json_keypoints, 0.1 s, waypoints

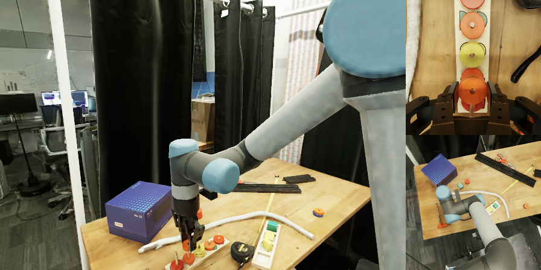R 482 143 80, 0 0 -100, -100 8 0, 33. Camera 53 473 536, 71 -66 -25, -69 -73 -3
{"arm": {"points": [482.1, 142.6, 200.4, 508.3, 140.3, 80.4, 455.6, 144.7, 80.4]}}

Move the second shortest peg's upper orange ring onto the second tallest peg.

{"arm": {"points": [482.1, 143.2, 197.5, 492.0, 141.6, 77.5, 471.6, 143.3, 77.5]}}
